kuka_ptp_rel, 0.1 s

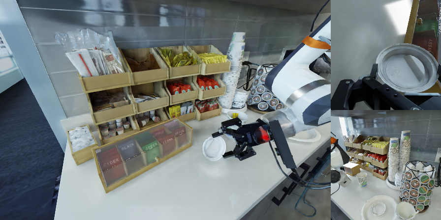R joints 35 11 -36 -151 126 127 -55, 502 94 72, 64 58 -50, 52 15 84, 87. Camera 378 476 418, 63 -62 -47, -71 -71 -2

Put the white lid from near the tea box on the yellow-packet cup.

PTP_REL {A1 0.37, A2 -0.21, A3 -0.24, A4 0.16, A5 -1.34, A6 0.59, A7 -10.14}
GRIP(46.0)
